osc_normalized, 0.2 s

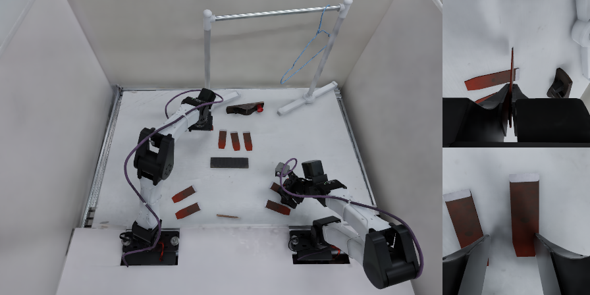R 169 -207 21, 29 51 -81, 83 -56 -6, 55. L 460 102 81, 35 6 -93, 93 -4 35, 2. Camera -162 53 978, 50 -1 -87, -1 -100 0

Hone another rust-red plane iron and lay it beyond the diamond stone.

[0.012, -0.028, -0.008, -0.005, 0.002, 0.002, -0.28, -0.002, 0.001, -0.034, 0.000, 0.000, 0.000, 1.00]
